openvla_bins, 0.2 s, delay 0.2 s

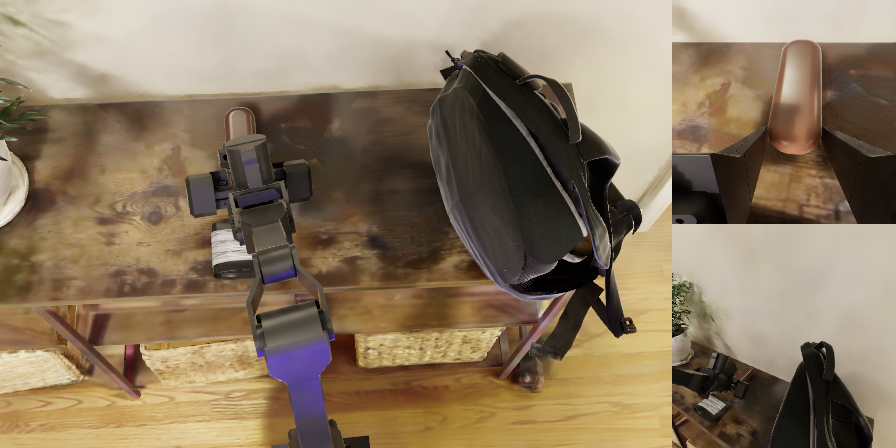R -147 -76 1324, -25 -33 91, 97 -15 20, 45. Camera 1530, 0 -40 -92

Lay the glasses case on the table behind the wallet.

129 129 130 128 128 128 0
